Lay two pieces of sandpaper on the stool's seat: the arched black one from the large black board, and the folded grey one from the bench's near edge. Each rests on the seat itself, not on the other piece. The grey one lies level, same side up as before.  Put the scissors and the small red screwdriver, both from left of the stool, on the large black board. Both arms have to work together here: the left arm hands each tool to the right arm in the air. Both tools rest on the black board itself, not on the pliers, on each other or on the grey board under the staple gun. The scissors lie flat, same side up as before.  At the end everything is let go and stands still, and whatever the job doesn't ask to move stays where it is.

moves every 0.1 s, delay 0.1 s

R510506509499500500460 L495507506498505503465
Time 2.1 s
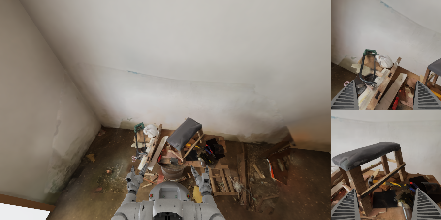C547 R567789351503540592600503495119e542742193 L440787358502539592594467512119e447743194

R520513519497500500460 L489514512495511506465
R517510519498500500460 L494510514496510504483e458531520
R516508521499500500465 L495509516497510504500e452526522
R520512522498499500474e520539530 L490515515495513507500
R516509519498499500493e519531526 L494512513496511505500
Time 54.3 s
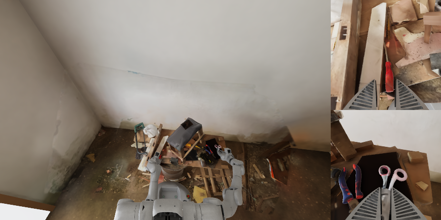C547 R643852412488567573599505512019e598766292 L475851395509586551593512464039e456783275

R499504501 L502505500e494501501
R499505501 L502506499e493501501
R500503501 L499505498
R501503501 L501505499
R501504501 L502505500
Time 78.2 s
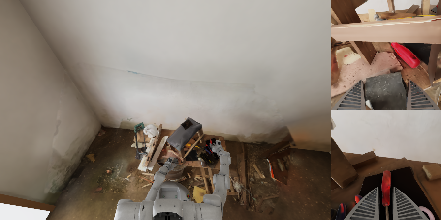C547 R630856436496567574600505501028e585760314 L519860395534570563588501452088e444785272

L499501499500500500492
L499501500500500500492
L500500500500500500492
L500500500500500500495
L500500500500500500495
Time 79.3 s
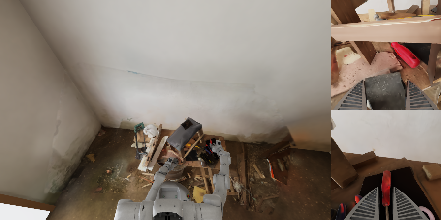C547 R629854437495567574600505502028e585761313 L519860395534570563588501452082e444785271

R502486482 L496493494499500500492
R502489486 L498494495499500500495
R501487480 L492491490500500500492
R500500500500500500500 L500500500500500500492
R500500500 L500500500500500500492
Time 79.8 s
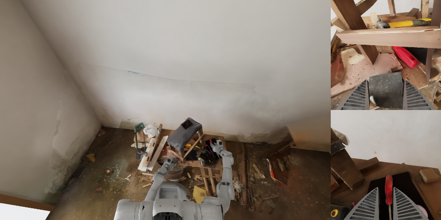C547 R629846432495567575600506502028e589768300 L516856393534570563588501453068e442785269

R498493502 L500495502501500500492
R500495499 L499496501501500500492
R501503497 L500500500500500500492
R501502498 L500500500500500500492
R502501498 L500500500500500500492
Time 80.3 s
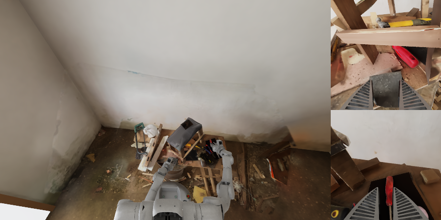C547 R628845433495566575600506502028e589768300 L517856393534569564588501453052e442785269

R502501499 L500500500500500500492
L500499500500500500492
L500499500500500500492
L500500500500500500492
L501500500500500500492
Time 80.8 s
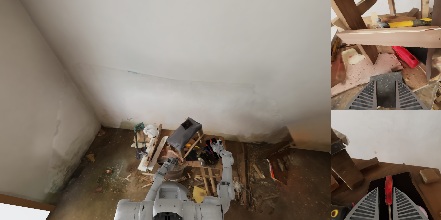C547 R629845432495566575600505502028e589768300 L516856393533569564588501453036e442785268

L501500500500500500492
L500500500500500500492
L500501500500500500492
L500501500500500500492
L500500500500500500492
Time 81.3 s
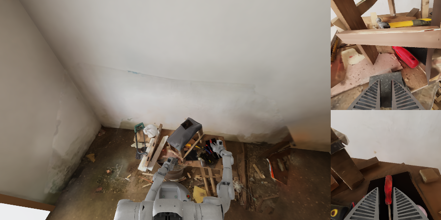C547 R629845432495566575600505502028e589768300 L517856393533569564588501453019e443785268

L500499500500500500492
L500500500500500500494
L500500500500500500495
L500500500500500500495
L500500500500500500495
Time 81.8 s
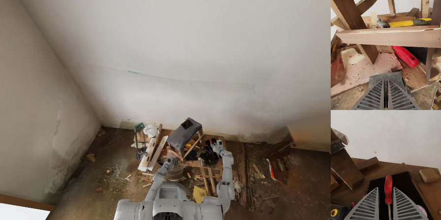C547 R629846432495566575600505502028e590768300 L517856393533570564588501453002e442785268

hold
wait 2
R498492487 L501500499502502499540
R497484474 L502499497503505499540
R498490469 L502500497503505499540
R497492467 L503499497504505499540
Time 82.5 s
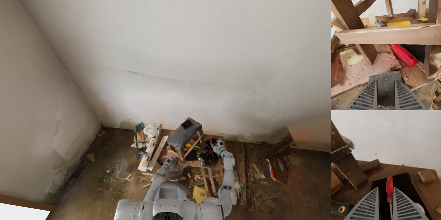C547 R628840428495565575600506502028e591770292 L516856393536568564586502450039e440785268

R497487466 L505499496504505498540
R497490469 L504501495503505499540
R496491469 L503501496503505499540
R497488469 L504500496504505499527
R497490471 L504500496503504499511
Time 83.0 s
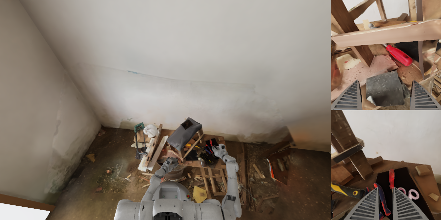C547 R626832414495566575600506502028e594773278 L518855391542563565582504443109e435785266

R498497481 L503501496501503499500
R498498484 L503500497501503499500
R499495484 L503500498502503499500
R499495485 L503500498502502499500
R499497487 L503501497
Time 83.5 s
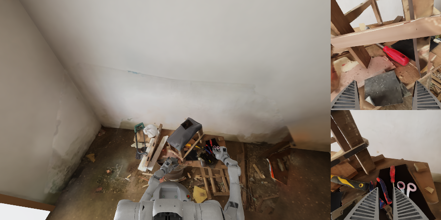C547 R625828406495566575600505502028e595774269 L518855390546560566579506439114e432784265

R499497489 L503500498501502499500
R499498491 L502500498
R499499492 L502500498
R500499493 L502500499
R500499493 L502499499501501499500
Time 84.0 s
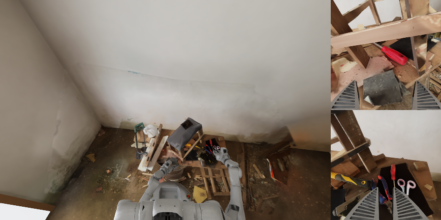C547 R624826402495566575600505502028e596774266 L519855389547559565578506438114e431784265

R500498493 L502499499
R500499494
R500500495
R501501497
R501501498
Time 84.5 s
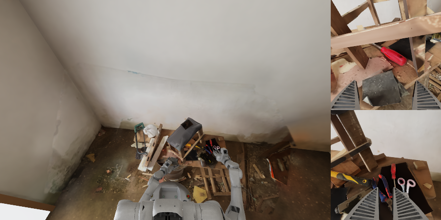C547 R624825400495566575600505502028e596774264 L519855389548558566578506438114e430784265

R501501498
R501501498
R501501498
hold
hold
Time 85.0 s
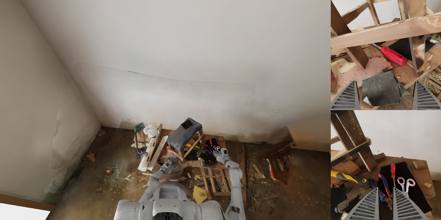C547 R624826400495566575600505502028e596774264 L519855389548558566578506438114e430784264

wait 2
L500503500500501500500
L501505500
L500504502
L501503503
L501503503501501500500
L501502503
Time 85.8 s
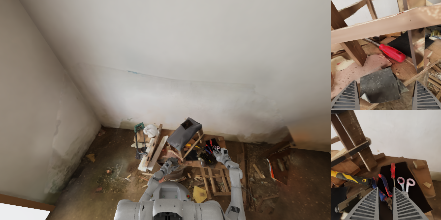C547 R624826400495566575600505502028e596774264 L519858389549558565577506436114e430784265

L501503503
L501504502
L501503502
L501501503
L501500503
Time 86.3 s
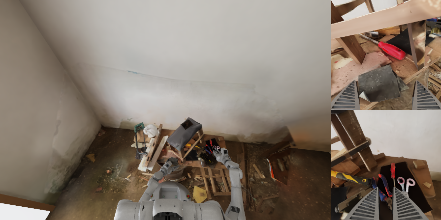C547 R624826400495566575600505502028e596774264 L520861388550558564576506436115e430784266

L500500503
L500500503
L500500503
L500500503
L500500500
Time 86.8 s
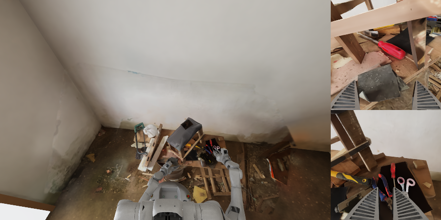C547 R624826400495566575600505502028e596774264 L520861389550558564576506436115e430784266

hold
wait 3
L500500501500500500495
L500500501500500500495
L500500501500500500492
L500500500500500500492
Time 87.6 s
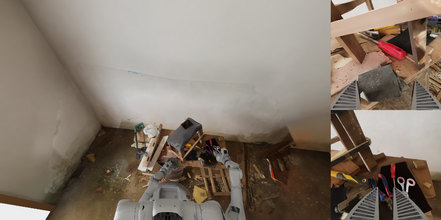C547 R624826400495566575600505502028e596774264 L520861389549558565577506436110e430784266

L501500499500501500492
L501501499499501500492
L501501499499500500492
L500501500500500500492
L500501500500500500495
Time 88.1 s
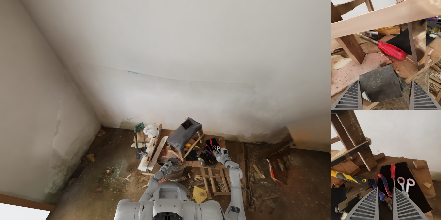C547 R624826400495566575600505502028e596774264 L520861389550558565576506436102e430784266

L499501500500500500495
L499501500500500500506
hold
hold
hold
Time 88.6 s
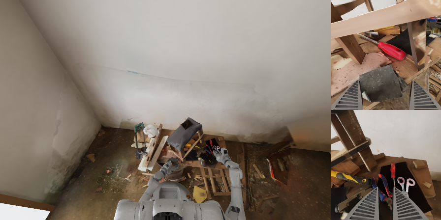C547 R624826400495566575600505502028e596774264 L520861389550558565576506436102e430784266

L499499499
L499497499
L498494498
L498493498
L497490498
L496488499
L496491501
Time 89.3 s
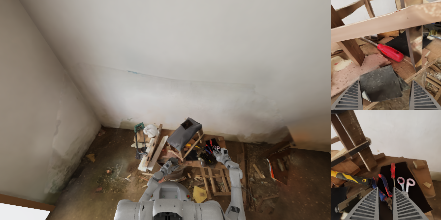C547 R624826400495566575600505502028e596774264 L520857388550558564576506435102e429784265

L496498500
L496500501
L496501501
L497500501
L497500501
L497500501
L498500501
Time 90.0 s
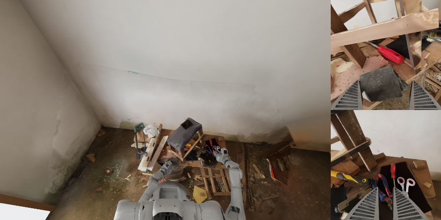C547 R624826400495566575600505502028e596774264 L519856388550558565576506436102e429784264

hold
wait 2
L497494497
L494488494
L487484486
L482483480
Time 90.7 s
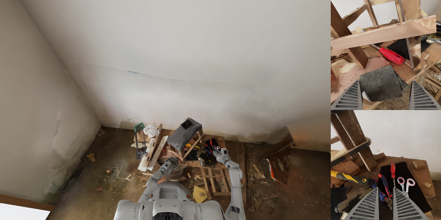C547 R624826400495566575600505502028e596774264 L517852386550557565576506436102e427783261

L475477473
L470471470499501499500
L472461478499505496500
L476454488500508494500
L480449499501507494500
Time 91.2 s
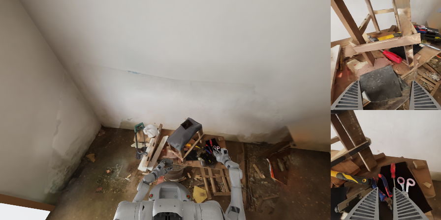C547 R624826400495566575600505502028e596774264 L505839377553557563575504434102e417779250

L483448503501507495500
L489446508501508494500
L492444513502508494500
L499444518501506495500
L505444521500505497500
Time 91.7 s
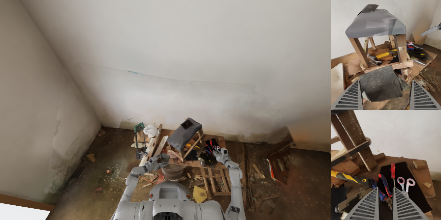C547 R624826400495566575600505502028e596774264 L496810379567549555565497424102e405774256

L512444525
L517445528500501502500
L525448528
L526448532500500502500
L531453534
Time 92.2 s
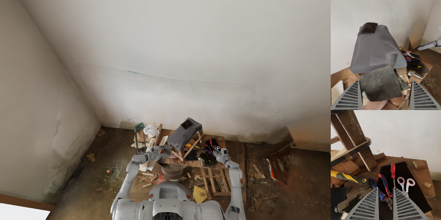C547 R624826400495566575600505502028e596774264 L502788389569551552562495422102e406773280

L533456537500500502500
L529470534e478444565
L524480538498498504500e486446563
L525481542498497505500e501451562
L515481535500497503500e503465543
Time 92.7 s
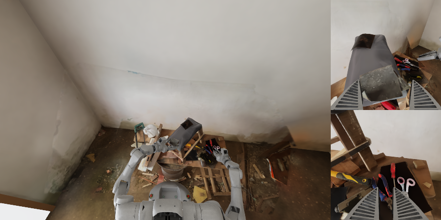C547 R624826400495566575600505502028e596774264 L518776400569553549561494421102e406761307

L512487531
L520502527500500501500
L523504527
L518498519e506481518
L513503514e499483512
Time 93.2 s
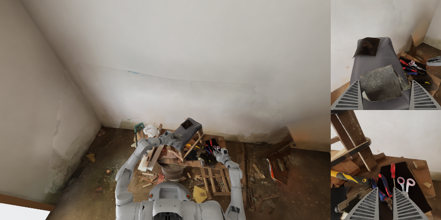C547 R624826400495566575600505502028e596774264 L528775415566557549562495422102e411749324

L506507516
L506509513
L507507509
L507505506e501491507
L506504505e499489507
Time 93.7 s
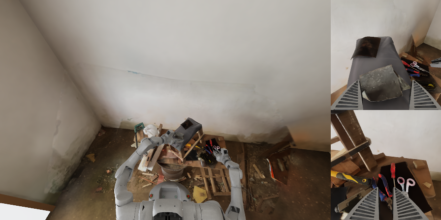C547 R624826400495566575600505502028e596774264 L532780419566557549563495422102e412745327

L501501509
L502501507
L504502505
L505502504500500500500
L505501504e502493505
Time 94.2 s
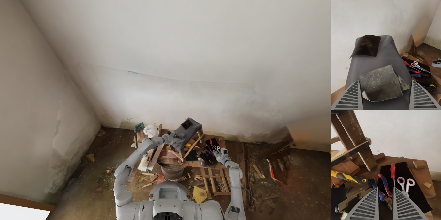C547 R624826400495566575600505502028e596774264 L534783421565557550563496422101e412743328

L504500503e500493504
L500497504
L500498503
L501499502
L502498501
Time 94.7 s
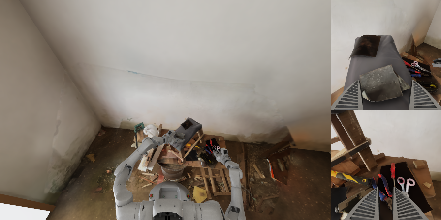C547 R624826400495566575600505502028e596774264 L534783422565557550563496422101e412741329

L502498501
hold
hold
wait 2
L500500500500500500519
L500500500500500500519
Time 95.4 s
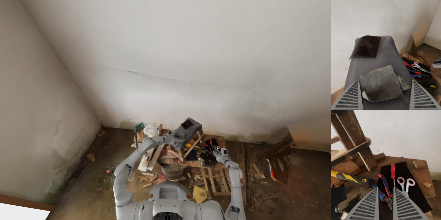C547 R624826400495566575600505502028e596774264 L535783422565557550563496422101e412741329

L500500500500500500512
hold
hold
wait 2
L492487494
L485473488
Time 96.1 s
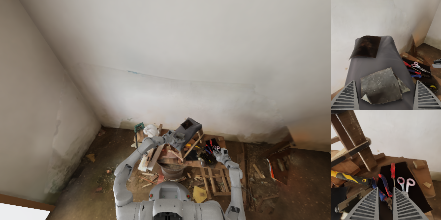C547 R624826400495566575600505502028e596774264 L535782422566557550563495422118e411741329

L479469486
L479473484
L478473485e481483496
L479472485e479478496
L483481495
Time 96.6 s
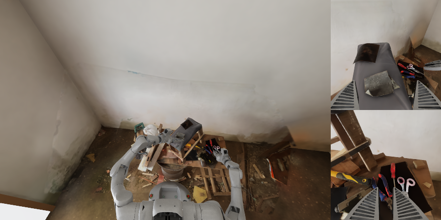C547 R624826400495566575600505502028e596774264 L526766414567556549562494422118e405737327

L491494500
L497501499
L498501499
L498501499
L498501499
hold
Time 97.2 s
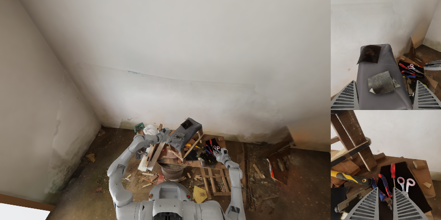C547 R624826400495566575600505502028e596774264 L524763414566557550563495422118e402734326

hold
hold
hold
hold
hold
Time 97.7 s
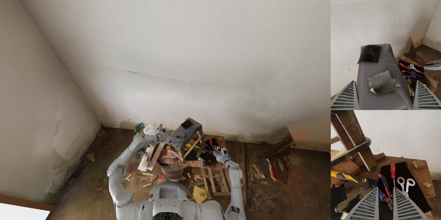C547 R624826400495566575600505502028e596774264 L523763414566557550563496422118e402734326

hold
hold
hold
hold
hold
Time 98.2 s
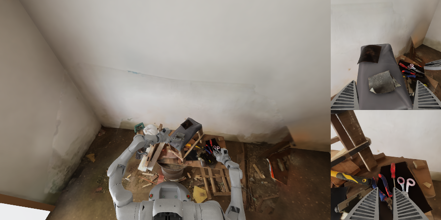C547 R624826400495566575600505502028e596774264 L523763414566557550563496422118e402734326

hold
hold
hold
hold
hold
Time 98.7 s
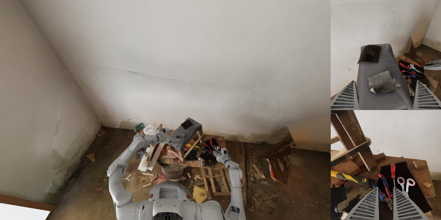C547 R624826400495566575600505502028e596774264 L523763414566557550563496422118e402734326

done
